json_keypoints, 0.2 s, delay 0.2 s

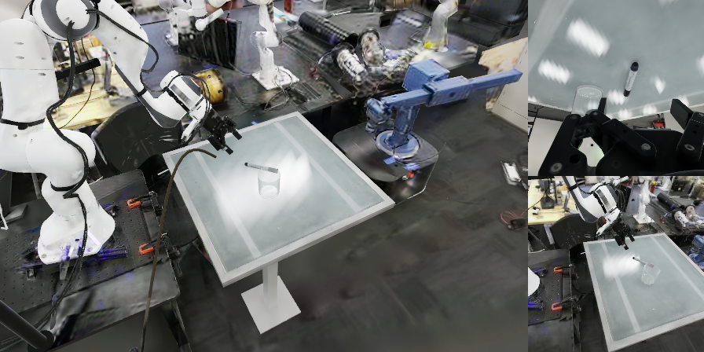R 556 115 97, 49 -48 -73, 70 72 0, 88. Camera 217 -835 911, 31 65 -70, 90 -45 -2
{"arm": {"points": [496.8, 172.2, 184.3, 518.0, 75.9, 97.2, 593.3, 153.2, 96.9]}}

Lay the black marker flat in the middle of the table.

{"done": true}
